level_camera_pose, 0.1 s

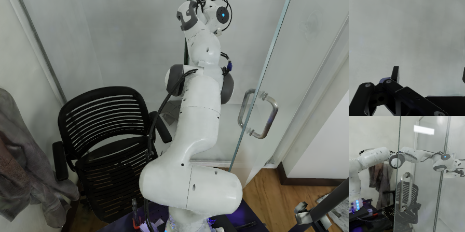R 83 613 1246, -35 51 79, -87 15 -47, 87. Camera 1043, 0 73 68, 100 0 0
R521653562465551579413515453087

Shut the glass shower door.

R529650554472554580408510461087
